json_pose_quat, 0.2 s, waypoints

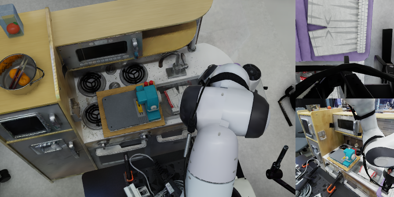R 506 -323 92, 8 -1 -100, -100 4 -8, 42. Camera -21 131 1462, 41 -8 -91, -19 -98 0
{"arm": {"position": [0.506, -0.323, 0.092], "rotation": [0.025, -0.693, 0.720, -0.029], "gripper": 0.042}}

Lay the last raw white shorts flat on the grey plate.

{"arm": {"position": [0.498, -0.367, 0.074], "rotation": [0.008, -0.696, 0.718, -0.007]}}
